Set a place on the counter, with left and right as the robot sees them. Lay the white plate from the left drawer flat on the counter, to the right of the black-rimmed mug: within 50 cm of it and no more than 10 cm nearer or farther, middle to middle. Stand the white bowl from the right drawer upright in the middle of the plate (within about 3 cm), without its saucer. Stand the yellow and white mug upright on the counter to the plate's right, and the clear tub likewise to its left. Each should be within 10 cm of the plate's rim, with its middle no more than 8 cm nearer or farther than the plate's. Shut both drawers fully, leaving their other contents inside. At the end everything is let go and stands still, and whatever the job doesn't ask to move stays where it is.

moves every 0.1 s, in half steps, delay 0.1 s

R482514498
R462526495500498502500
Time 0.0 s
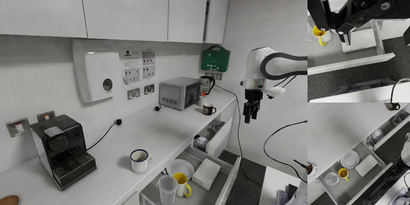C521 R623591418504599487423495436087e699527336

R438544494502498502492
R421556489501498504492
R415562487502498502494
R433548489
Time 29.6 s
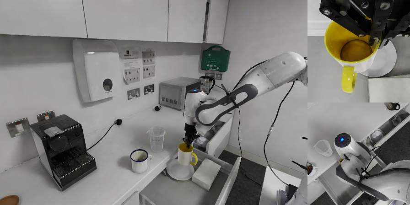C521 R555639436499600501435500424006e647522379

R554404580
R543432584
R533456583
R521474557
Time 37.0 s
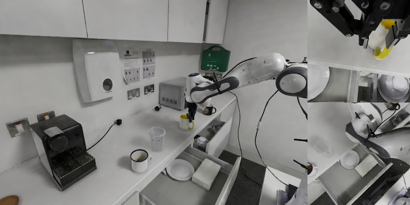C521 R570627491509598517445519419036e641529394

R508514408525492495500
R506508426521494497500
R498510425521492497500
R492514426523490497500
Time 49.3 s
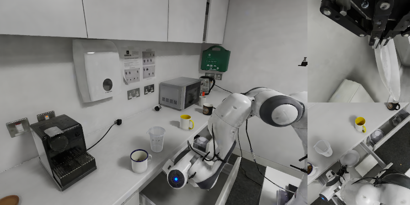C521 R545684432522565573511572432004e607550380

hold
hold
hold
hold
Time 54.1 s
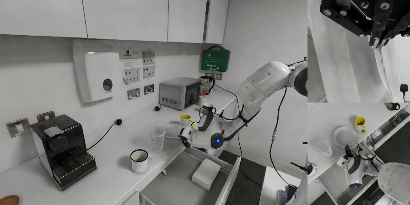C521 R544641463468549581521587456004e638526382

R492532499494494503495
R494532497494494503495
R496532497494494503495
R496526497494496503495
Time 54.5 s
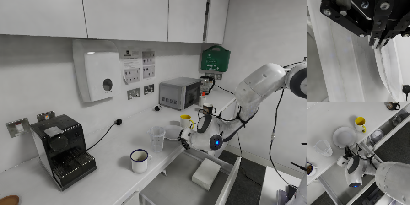C521 R543644463467549580521587455004e636527383

R496520499494496503495
R496514499496496503495
R496512499496496503495
R498512498496496503495
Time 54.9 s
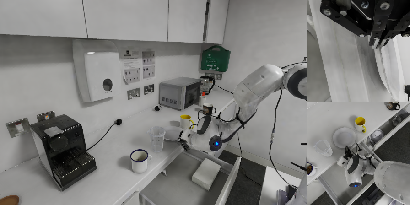C521 R543646463467550580521587455004e635528384

R498512498496496503495
R498512498496496503495
R500508498
R500504500
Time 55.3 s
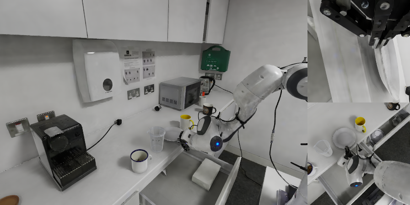C521 R543647463465550579521587454004e635528384

hold
hold
hold
hold
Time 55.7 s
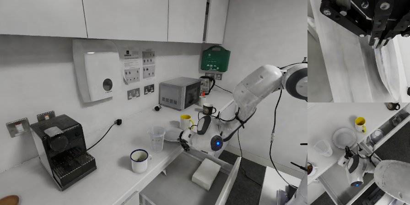C521 R543647463465551579521586454004e635528384

R500500498500500498514
R500500498500500498513
R500500498500500498513
R502502498
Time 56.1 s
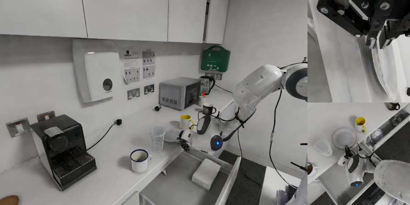C521 R542647463464550579520586454016e635528384

R504504497
R504504497
R504504497
R504504497
R504504497
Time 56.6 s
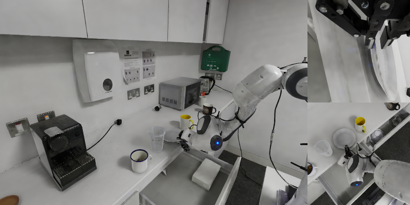C521 R542647463464550579521586454018e635528384

R504504497
R504504497
R508500487
R513496478
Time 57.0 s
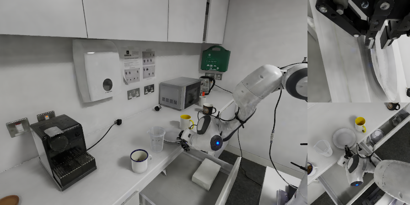C521 R542647463465551579521586454018e635528384

R522488455498502502500
R533476436496504501500
R547472421486516500500
R557468417476526499500
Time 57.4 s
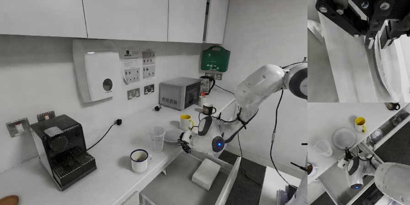C521 R544648458466553578521585451018e636527382

R559468421470534498500
R558470427468536500500
R557476433466536499500
R557482435464536499500
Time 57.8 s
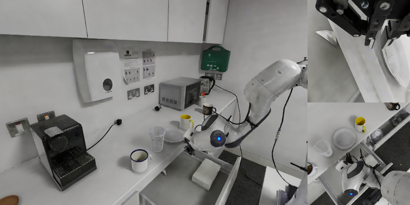C521 R550645447480565573511575435018e643523377

R557484435464536499500
R557486435464538499500
R562488432464538497500
R566490428466538496500
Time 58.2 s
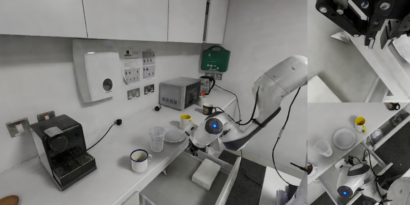C521 R556644438493580560497560420018e649521373

R573492423466538496500
R576494417466538496500
R563494440476526495500
R563496440478524495500
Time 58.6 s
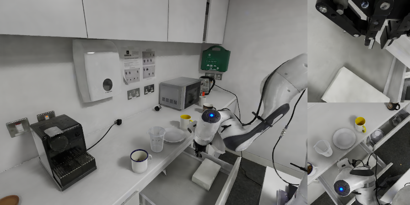C521 R564644427504590544481544412018e654519370

R567500434478526495500
R565502434478524495500
R568504428478524495500
R573504425480524495500
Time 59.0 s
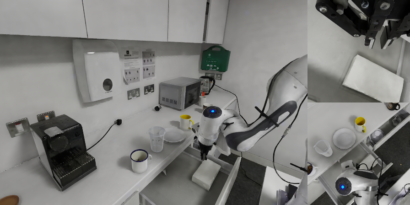C521 R571645418510594531470533410018e659518367

R577506420478524495500
R565502438484518496500
R565502438484518498500
R567504434484520498500
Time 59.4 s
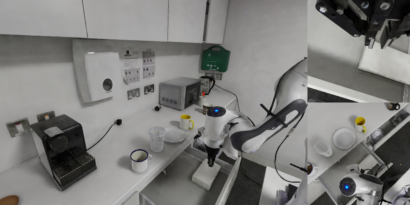C521 R579647408514597520461524411018e664517365

R575508425480522497500
R565504438484518498500
R567504436484518498500
R570504433482520498500
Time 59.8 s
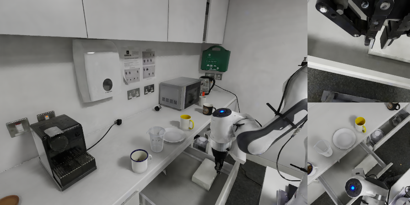C521 R586649398516598509452515413018e669517363

R575508425480522497500
R563504440484518498500
R563512440484518498500
R563518438484520498500
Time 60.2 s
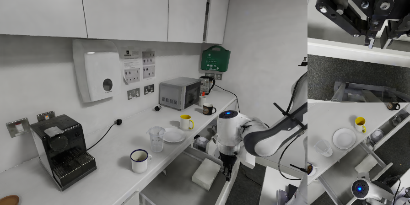C521 R594652389517599498445508417018e675517361

R568526430480524497500
R556520445486518498500
R537540467492514499500
R520562483496510501500
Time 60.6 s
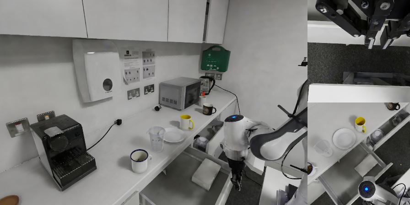C521 R601656380518598488438501422018e678517361

R511584489498508500500
R509572495498506498500
R500576502499504496500
R491576509
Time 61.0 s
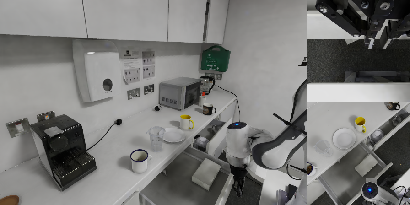C521 R603665378516598486436500424018e673517363

R480562515
R473546521
R464526526
R460512527
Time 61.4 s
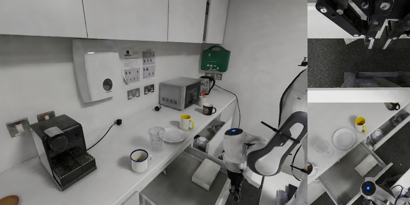C521 R602672380516598486435500424018e662518366

R460504529
R464502529
R465502534500500500500
R462504539502500500500
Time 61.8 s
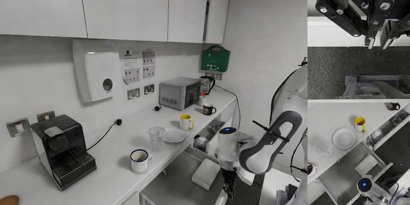C521 R596673383515598486435499424018e657518367

R451504552509500507500
R430504569516500514500
R432504568516500514500
R419504578518502519500
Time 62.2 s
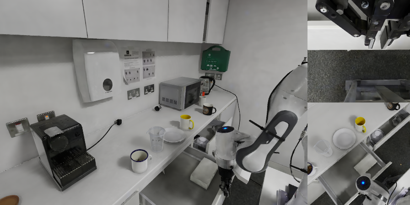C521 R592673387512599488436499424018e654519368

R412502585520504519500
R405502592523504521500
R398502597525504524500
R396500599525504526500
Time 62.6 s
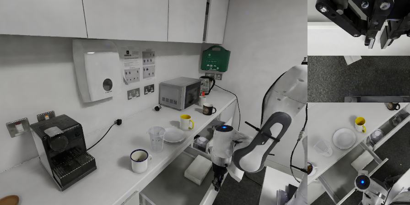C521 R583673394503600496436499423018e650520370

R396500599525504526500
R396498599523504525500
R394498599523504525500
R394498597523502525500
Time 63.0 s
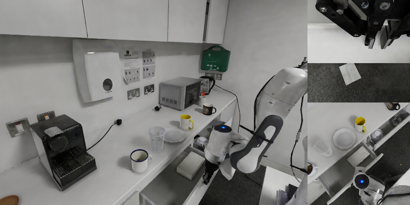C521 R572673405491599507436500423018e644522373

R393500595525502526500
R393500593525502527500
R393500591523502527500
R391500590523502525500
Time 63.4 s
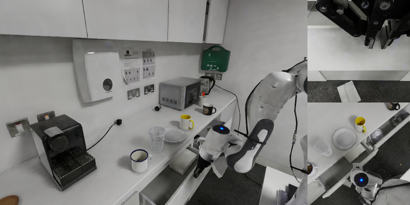C521 R561673415479596517435500424018e636526375

R391500592523502525500
R389500592525502526500
R391500590523500523500
R396500587521500521500
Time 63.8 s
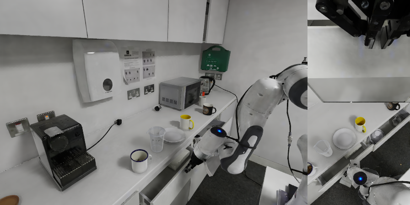C521 R549673425469591526435499424018e626531374

R416498568514502514500
R423498562513502512500
R430498555509502511500
R439498546507502509500
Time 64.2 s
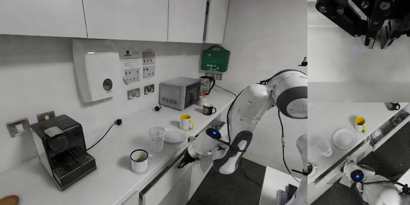C521 R541673433463587532436501424018e619537373

R444498545505502509500
R446498541503502506500
R448498540501502506500
R457498533501502506500
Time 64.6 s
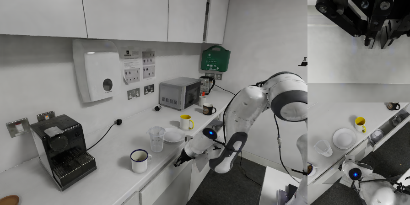C521 R536673437462586534436501423018e616539374

R460498531
R462498527
R462500527
R462500529
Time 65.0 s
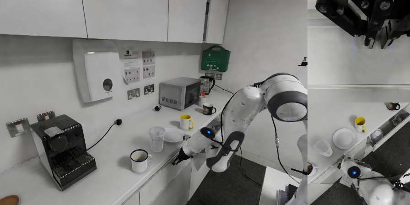C521 R534673439461585534435500424018e615540376

R460498531
R460498531
R460496531
R462494531
